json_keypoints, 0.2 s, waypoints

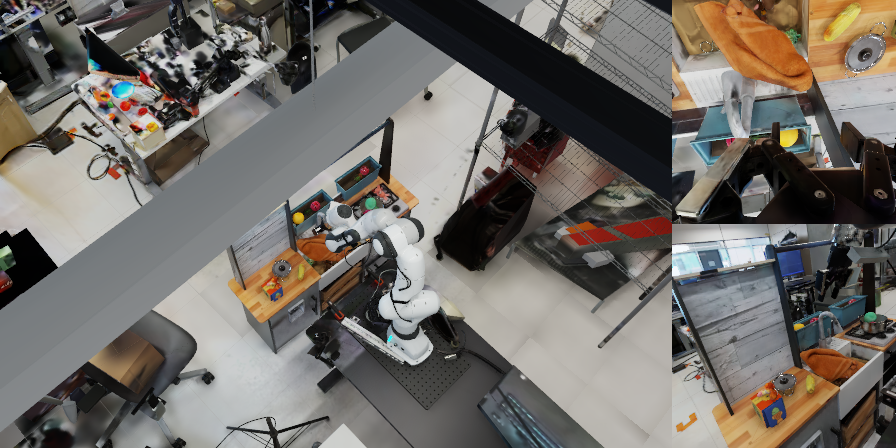R 622 -31 469, 40 7 -91, 6 99 11, 63. Camera -612 942 3153, 39 -34 -86, -64 -76 1
{"arm": {"points": [573.9, -40.1, 578.4, 619.5, -72.5, 464.4, 624.9, 9.9, 473.4]}}

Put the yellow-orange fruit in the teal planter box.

{"arm": {"points": [522.9, -34.9, 599.0, 569.5, -71.6, 486.6, 572.7, 11.7, 491.7]}}
